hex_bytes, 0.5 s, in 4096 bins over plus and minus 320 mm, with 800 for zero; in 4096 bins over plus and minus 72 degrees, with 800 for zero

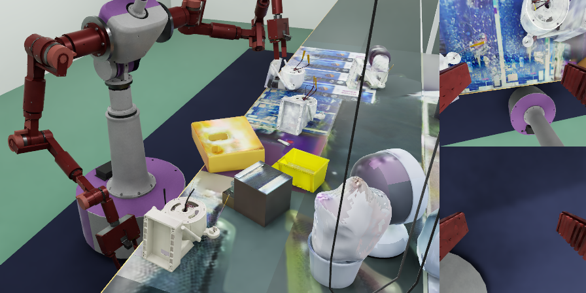R -363 1231 1253, 25 95 -20, -62 -1 -79, 92. L 273 603 1876, 11 96 -25, -45 -18 -88, 92. Base. Camera 849, 0 50 87, 100 0 0

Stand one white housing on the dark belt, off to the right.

8008008008008008000008008008008008008000038917B87B6
